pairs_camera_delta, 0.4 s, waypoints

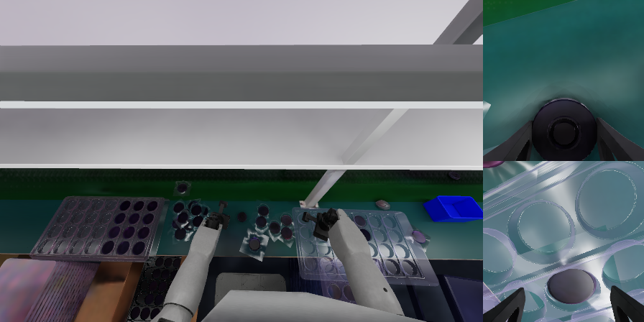R 401 358 893, 0 55 83, 43 -75 50, 74. L -110 329 977, 12 17 98, 96 23 -16, 54. Base. Camera 1012, -1 -56 -83

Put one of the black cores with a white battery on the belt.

R: position x=-55 y=-1 z=+5 rotation rx=-0.7 ry=-0.5 rz=+0.1 grip=+6 | L: position x=+6 y=-22 z=-16 rotation rx=+0.4 ry=+0.4 rz=-0.1 grip=-12 | base forward=+0 left=+0 turn_left=+0.0
